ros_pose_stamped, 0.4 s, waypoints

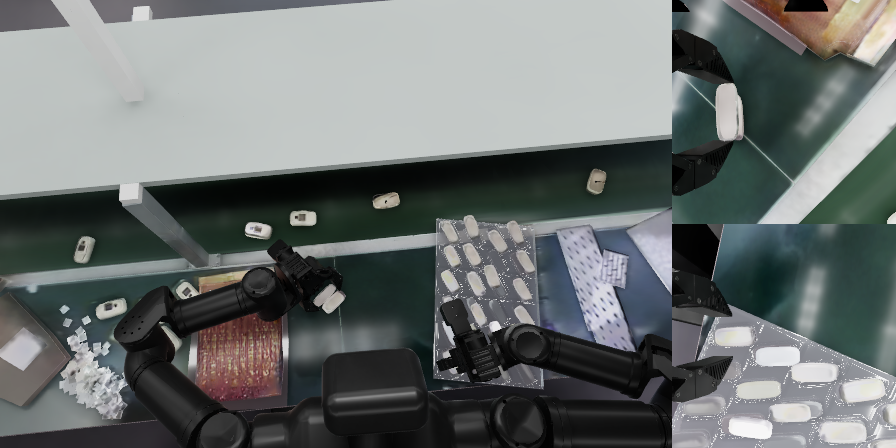R 125 -257 72, 0 -1 -100, 24 -97 1, 51. L 320 56 44, -20 -25 -95, 62 -78 7, 73. Camera 77 42 1265, 35 -2 -94, -9 -100 -1
right_pose: {position: {x: 0.1253, y: -0.2570, z: 0.0719}, orientation: {x: 0.993, y: 0.121, z: 0.000, w: 0.003}}
right_gripper: {position: 0.0511}
left_pose: {position: {x: 0.3198, y: 0.0560, z: 0.0445}, orientation: {x: 0.934, y: 0.318, z: -0.136, w: 0.086}}
left_gripper: {position: 0.0731}

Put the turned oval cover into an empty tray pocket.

right_pose: {position: {x: 0.1252, y: -0.2571, z: 0.0719}, orientation: {x: 0.993, y: 0.120, z: 0.001, w: 0.003}}
right_gripper: {position: 0.0523}
left_pose: {position: {x: 0.3744, y: -0.0208, z: 0.0729}, orientation: {x: 0.934, y: 0.201, z: -0.067, w: 0.289}}
left_gripper: {position: 0.0689}
